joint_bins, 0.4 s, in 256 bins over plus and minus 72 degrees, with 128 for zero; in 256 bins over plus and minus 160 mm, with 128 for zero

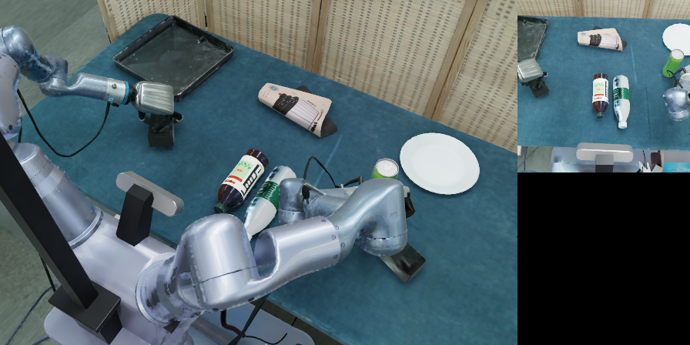R joints 55 -87 23 -95 9 86 -103, 421 -347 99, -17 -17 -97, 98 -16 -15, 90, tips -39 80 128, -45 156 133, -49 80 93, -60 80 76, -71 82 58. L joints -46 -81 9 -48 111 53 -7, 445 329 41, -1 1 -100, 60 -80 -1, 57, tips 19 80 131, 36 130 152, 41 67 105, 50 71 82, 65 73 70. Camera -212 -408 1060, 51 33 -80, 54 -84 0

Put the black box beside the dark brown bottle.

135 121 135 151 140 128 123 251 128 128 128 128 128 128 128 128 128 128 128 128 128 128 128 126 137 127 117 127 126 130 102 128 128 128 128 128 128 128 128 128 128 128 128 128 128 128
